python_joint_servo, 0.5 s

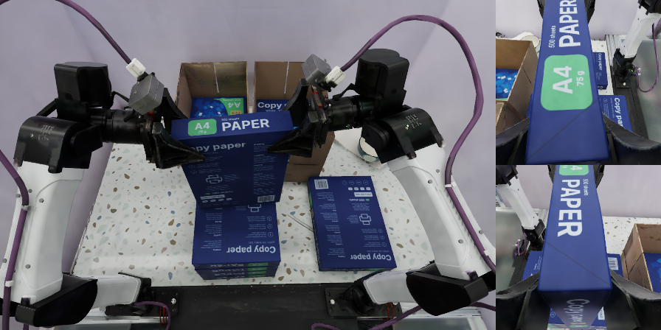R joints 21 83 104 -38 -73 -17, 237 -36 452, -9 99 -9, 100 9 0, 48. L joints -12 79 109 -63 71 31, 224 96 448, 7 -98 -18, -100 -7 1, 49. Camera -80 -1 851, 54 1 -84, 0 -100 -2
right.servo_j([0.368, 1.452, 1.810, -0.656, -1.271, -0.295])
right.gripper.move(0.048)
left.servo_j([-0.211, 1.387, 1.909, -1.098, 1.238, 0.545])
left.gripper.move(0.049)

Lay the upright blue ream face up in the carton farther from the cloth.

right.servo_j([0.382, 1.490, 1.893, -0.769, -1.258, -0.356])
right.gripper.move(0.006)
left.servo_j([-0.222, 1.411, 1.995, -1.181, 1.190, 0.573])
left.gripper.move(0.007)
